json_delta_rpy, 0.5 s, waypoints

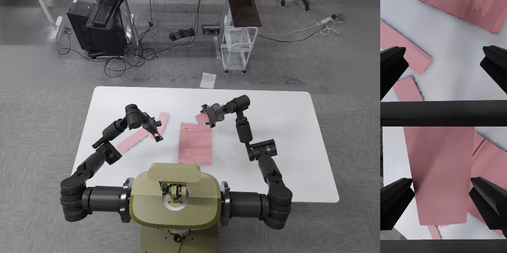R 546 -129 187, 34 30 -89, -79 -43 -44, 66. L 439 138 167, 11 -28 -95, -93 -37 0, 78. Camera -142 -41 1379, 46 0 -89, 4 -100 2

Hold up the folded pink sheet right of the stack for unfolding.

{"right": {"position": {"x": -9.2, "y": 16.5, "z": 19.3}, "rotation": {"roll": 6.4, "pitch": 1.9, "yaw": -10.0}, "grip": 0.82}, "left": {"position": {"x": 0.1, "y": -0.1, "z": -0.1}, "rotation": {"roll": 0.0, "pitch": 0.1, "yaw": 0.0}}}
